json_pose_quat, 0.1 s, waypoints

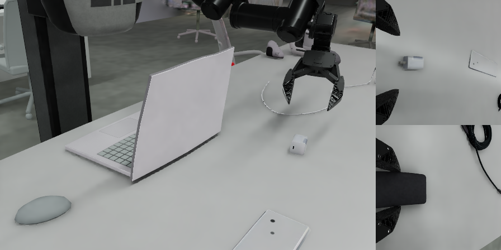R 153 -615 19, 55 -8 -83, -16 -99 -1, 62. L 497 251 90, 15 -69 -71, -98 -22 0, 92. Camera 753 -629 443, -53 73 -43, 80 60 3
{"right": {"position": [0.153, -0.615, 0.019], "rotation": [0.018, 0.954, -0.079, 0.288], "gripper": 0.062}, "left": {"position": [0.497, 0.251, 0.090], "rotation": [0.241, 0.721, -0.578, 0.297], "gripper": 0.092}}

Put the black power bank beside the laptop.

{"right": {"position": [0.161, -0.609, 0.059], "rotation": [0.022, 0.954, -0.070, 0.291], "gripper": 0.020}, "left": {"position": [0.497, 0.251, 0.091], "rotation": [0.242, 0.720, -0.577, 0.300]}}
